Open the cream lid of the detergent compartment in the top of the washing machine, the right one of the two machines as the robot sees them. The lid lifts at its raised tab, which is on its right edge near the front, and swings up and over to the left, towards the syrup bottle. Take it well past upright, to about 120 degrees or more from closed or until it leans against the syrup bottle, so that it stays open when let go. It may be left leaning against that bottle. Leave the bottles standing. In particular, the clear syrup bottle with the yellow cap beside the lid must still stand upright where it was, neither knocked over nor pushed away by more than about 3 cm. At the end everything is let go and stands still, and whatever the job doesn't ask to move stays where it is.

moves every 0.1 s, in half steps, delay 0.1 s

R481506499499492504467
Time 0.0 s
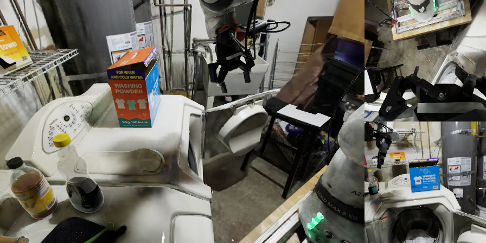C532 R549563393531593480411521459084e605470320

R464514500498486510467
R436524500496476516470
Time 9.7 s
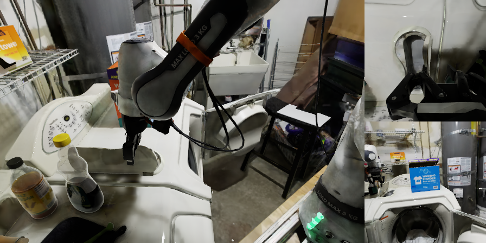C532 R464604357481598503496502400051e573478339

R531514462531510503500
R527514474525510503500
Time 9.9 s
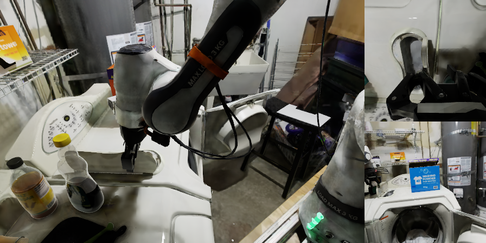C532 R465606353481598511494510401051e573477337

R522514480521508501500
R519512483516508502500
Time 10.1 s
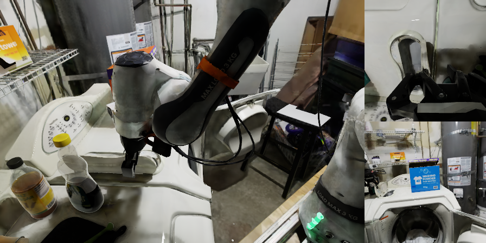C532 R466607351481597516493515401051e573477336

R514516484513506500500
R514520484511506500500
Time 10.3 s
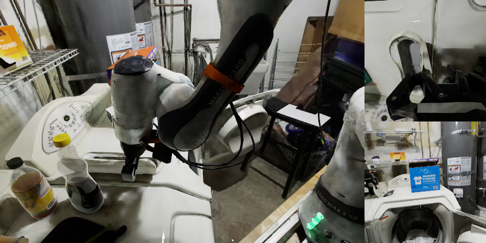C532 R466608349481596519492518402051e572478335

R512524485509504499500
R512520491508504501533
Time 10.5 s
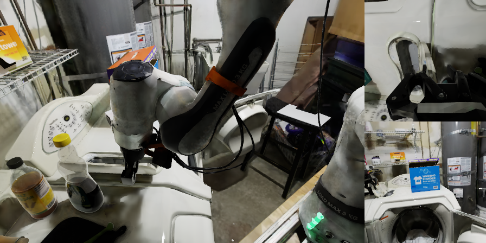C532 R466609347481596521492519402051e571478335

R510514497506504500533
R510498502504504499530
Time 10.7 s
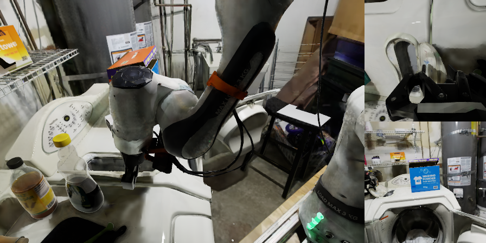C532 R466611346481596521492520402063e571478335

R512486502504504501521
R518458502504504501512
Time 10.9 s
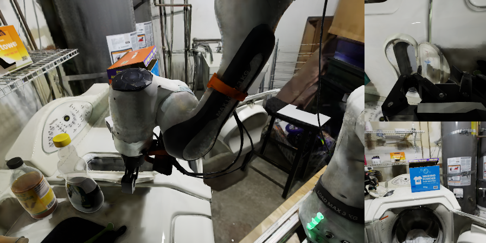C532 R467611346482596521492520402080e571478335

R523432502
R534400500
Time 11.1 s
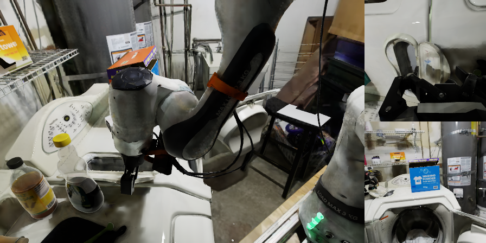C532 R466609346481596521490519402084e572478334

R551378501505502498500
R563372502508500496500
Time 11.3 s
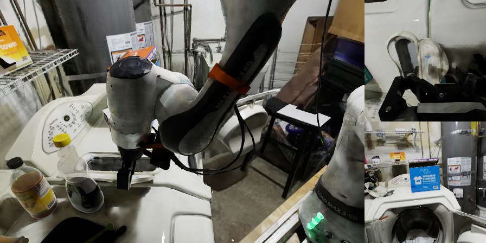C532 R465602346480596520490519402084e576476332

R571374505508500496500
R566402505506500496500
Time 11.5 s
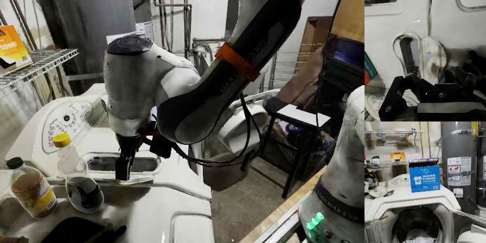C532 R467592345479596521490519402084e583473329

R561430507506502496500
R551462506504502495500
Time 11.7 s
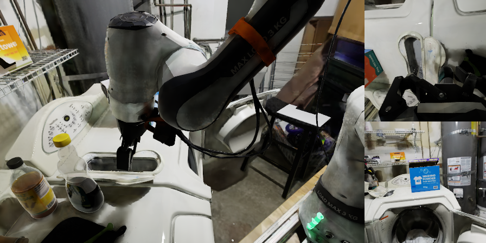C532 R470585346479595522490520403084e588472326

R541484504504502495500
R535496502502500494500
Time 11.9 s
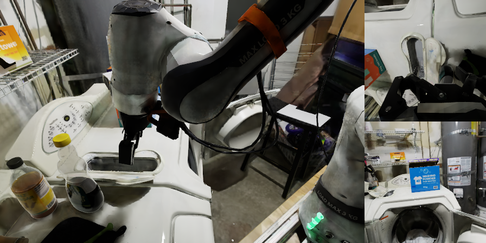C532 R471584346479595522490520403084e591471325

R531500503502500494500
R529498502502500494500
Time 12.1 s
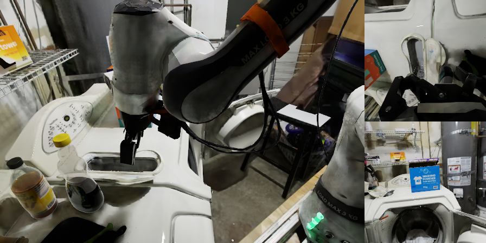C532 R471584346479595522490520403084e591471325

R528496504504502495500
R525494503
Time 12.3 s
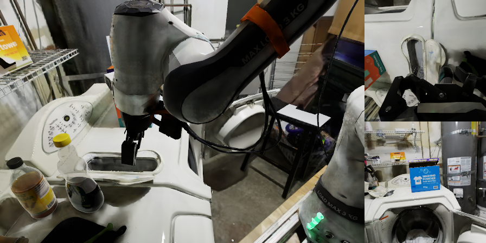C532 R473584346480596522490521403084e592471325

R518492502
R510494502
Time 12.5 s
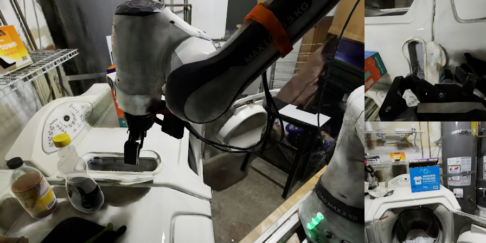C532 R474584346481596523490521403084e593471324

R504496499
hold
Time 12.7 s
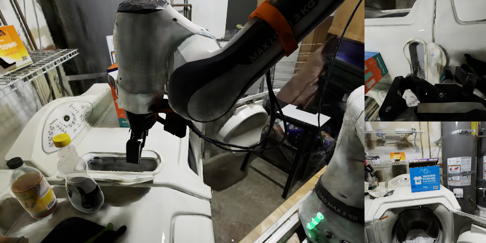C532 R475583346481595524490522403084e594471324

hold
R496504501
